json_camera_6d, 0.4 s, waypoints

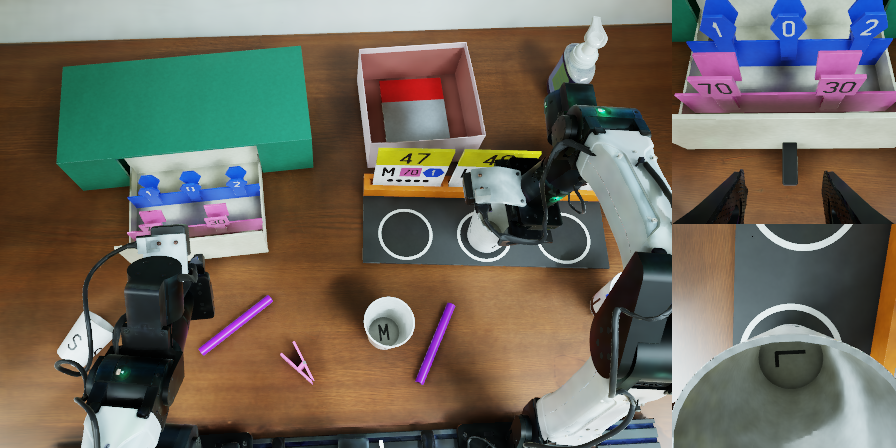R 255 -14 858, -26 36 89, -6 -93 36, 86. L -219 59 798, -10 -45 89, 99 -11 6, 36. Camera 897, 1 -36 -93
{"right": {"position": [0.255, -0.014, 0.858], "rotation": [-0.963, -0.039, -0.268, -0.063, -0.931, 0.361], "gripper": 0.086}, "left": {"position": [-0.219, 0.059, 0.798], "rotation": [-0.070, -0.889, -0.453, 0.992, -0.108, 0.059], "gripper": 0.036}}

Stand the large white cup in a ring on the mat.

{"right": {"position": [0.254, -0.013, 0.856], "rotation": [-0.962, -0.041, -0.269, -0.061, -0.931, 0.359], "gripper": 0.098}, "left": {"position": [-0.219, 0.059, 0.798], "rotation": [-0.070, -0.890, -0.452, 0.992, -0.108, 0.059], "gripper": 0.037}}
